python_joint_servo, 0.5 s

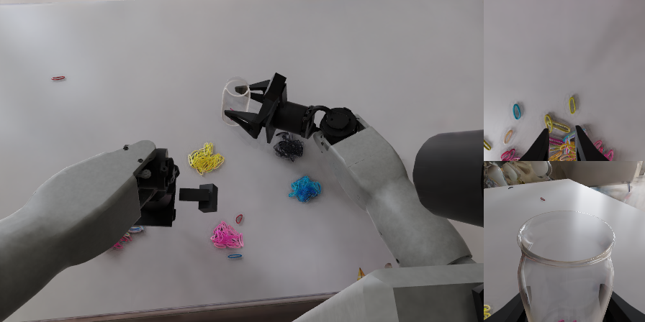R joints -11 -9 27 70 -6 5 42, 599 77 57, 42 89 -18, 90 -43 0, 54. L joints 18 57 -55 -113 -30 43 71, 382 230 50, 1 0 -100, -100 9 -1, 20. Camera 98 165 938, 39 -10 -92, -7 -99 7
right.servo_j([-0.198, -0.157, 0.464, 1.227, -0.104, 0.092, 0.731])
right.gripper.move(0.054)
left.servo_j([0.321, 1.000, -0.960, -1.978, -0.532, 0.753, 1.241])
left.gripper.move(0.020)

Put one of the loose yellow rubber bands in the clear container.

right.servo_j([-0.195, -0.158, 0.464, 1.229, -0.104, 0.085, 0.730])
right.gripper.move(0.050)
left.servo_j([0.289, 0.989, -0.941, -1.968, -0.538, 0.737, 1.230])
left.gripper.move(0.021)
